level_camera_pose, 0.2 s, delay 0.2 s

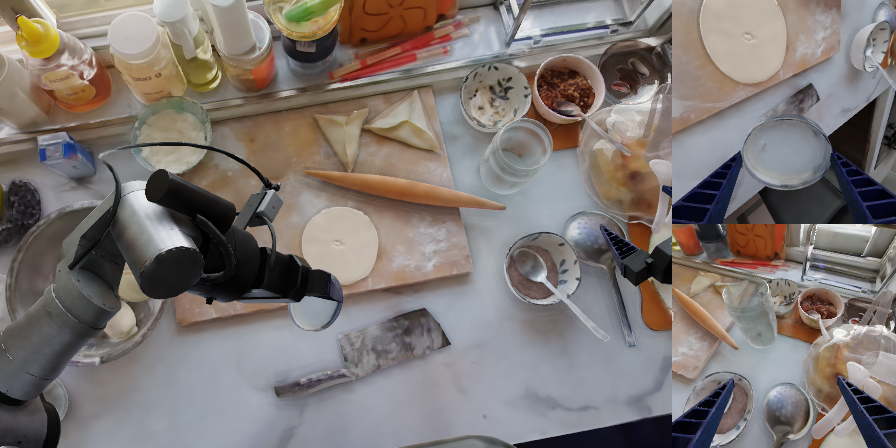R 407 836 212, -41 59 70, 86 -1 52, 103. L -33 861 96, 56 82 -9, 82 -57 -4, 85. Camera 1013, 0 97 22, 100 0 0
R602709303459559570586499552103 L492715274556582491582443496085

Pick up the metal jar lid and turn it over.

L508702282579561492562421503044
